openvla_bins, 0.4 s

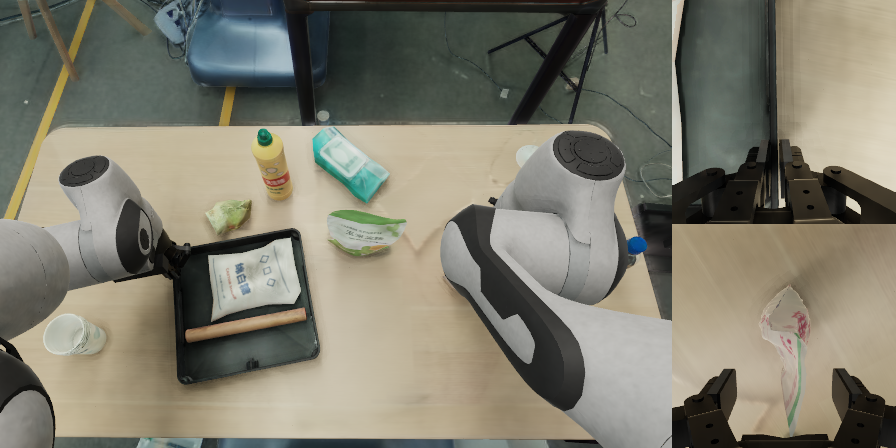R 260 56 736, 2 39 92, -51 80 -33, 60. L -338 97 886, 5 53 85, -98 18 -5, 6. Camera 893, -2 -38 -93

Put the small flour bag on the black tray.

128 139 152 128 128 128 180 128 128 128 128 128 128 1
